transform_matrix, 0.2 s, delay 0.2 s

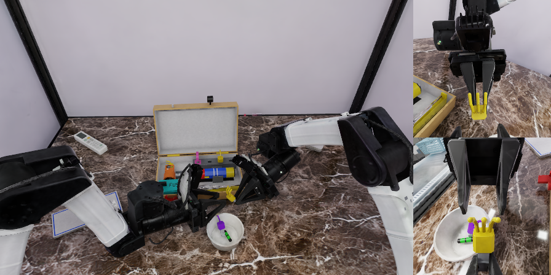R 281 -79 69, -51 78 -37, 86 42 -30, 9. L 262 -25 93, 40 -91 -11, -86 -41 29, 35. Camera -169 -1 663, 76 0 -65, 0 -100 -1
right matrix: 0.080 0.859 -0.506 0.281 0.469 0.415 0.779 -0.079 0.879 -0.300 -0.370 0.069; gripper: 0.009
left matrix: 0.307 -0.863 0.401 0.262 0.023 -0.414 -0.910 -0.025 0.951 0.288 -0.108 0.093; gripper: 0.035

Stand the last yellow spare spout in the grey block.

right gripper: 0.002
left matrix: 0.312 -0.861 0.401 0.262 0.020 -0.416 -0.909 -0.025 0.950 0.292 -0.112 0.092; gripper: 0.034
